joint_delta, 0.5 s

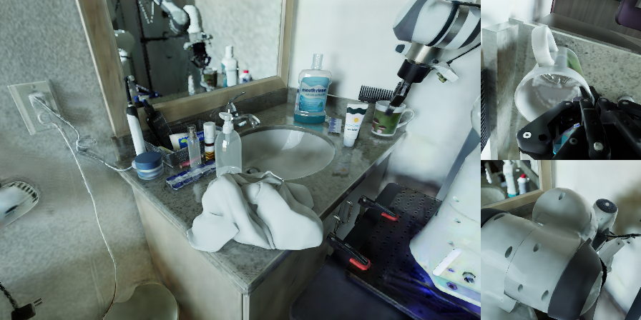R joints -19 -8 -39 -146 10 145 -82, 273 -388 102, 21 2 -98, -24 97 -3, 7. Camera 85 544 382, 60 -62 -51, -72 -69 0

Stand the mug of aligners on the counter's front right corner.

R518521489487565541445496
